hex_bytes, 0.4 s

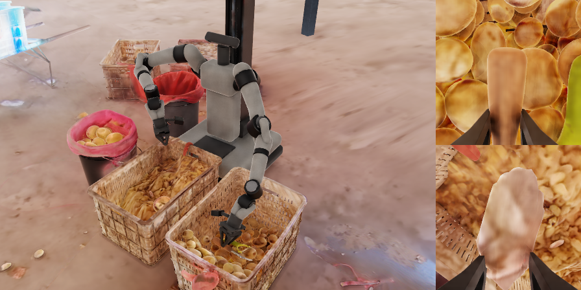R -249 1006 1503, 17 99 0, 20 -3 -98, 34. L 29 1194 1044, -36 88 -30, 61 47 64, 23. Base. Camera 1364, 0 56 83, 100 0 0

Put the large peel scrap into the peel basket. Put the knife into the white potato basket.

7698B7C8581C7B9795FFF81E8268517FA80C7FD722800800800
